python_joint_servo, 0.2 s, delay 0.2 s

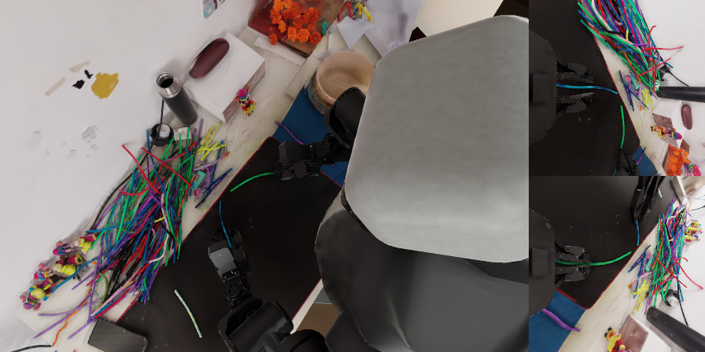R joints 8 -42 43 -135 -42 56 -27, 243 -46 13, 43 37 -82, 66 -76 0, 4. L joints 44 22 1 -132 -1 36 -21, 269 193 10, 59 -37 -72, -54 -84 -1, 24. Camera 175 117 863, 11 -15 -98, -82 -57 0
right.servo_j([0.131, -0.729, 0.749, -2.353, -0.736, 0.976, -0.477])
right.gripper.move(0.004)
left.servo_j([0.773, 0.376, 0.014, -2.312, -0.012, 0.636, -0.370])
left.gripper.move(0.024)

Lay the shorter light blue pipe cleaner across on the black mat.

right.servo_j([0.123, -0.735, 0.748, -2.352, -0.737, 0.977, -0.466])
right.gripper.move(0.030)
left.servo_j([0.772, 0.376, 0.013, -2.308, -0.013, 0.627, -0.371])
left.gripper.move(0.000)
